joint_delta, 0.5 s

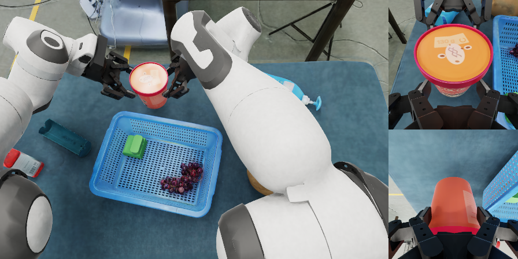R joints 17 46 -5 -77 54 120 28, 711 58 146, -2 67 -74, -100 -1 2, 70. L joints -2 44 10 -81 -55 106 75, 711 159 149, -1 -71 -70, -100 0 2, 70. Camera 267 -50 843, 38 3 -92, 0 -100 -3

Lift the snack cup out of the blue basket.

R496542510531502518486501 L500534490517487527514501
